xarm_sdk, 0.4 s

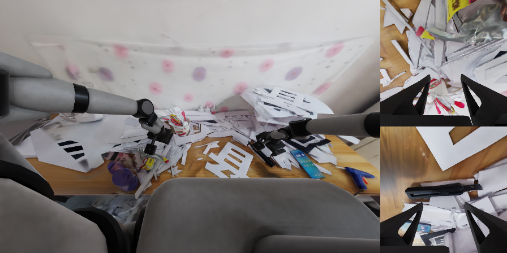R 407 -385 55, 6 -12 -99, 94 34 1, 89. L 417 207 118, 22 6 -97, 27 96 12, 66. Base. Camera 62 58 588, 70 0 -71, 0 -100 1
right.set_servo_cartesian([406.5, -384.8, 55.4, 179.2, 7.6, 109.7])
right.set_gripper_position(844)
left.set_servo_cartesian([416.9, 207.4, 117.9, 173.1, 11.5, 162.8])
left.set_gripper_position(620)
base.move(0.0, 0.0, 0.0)

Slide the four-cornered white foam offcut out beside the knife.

right.set_servo_cartesian([406.5, -384.8, 55.4, 179.1, 7.6, 109.8])
right.set_gripper_position(850)
left.set_servo_cartesian([398.6, 158.7, 108.1, 173.0, 8.0, 148.0])
left.set_gripper_position(477)
base.move(-0.1, 0.0, 0.0)
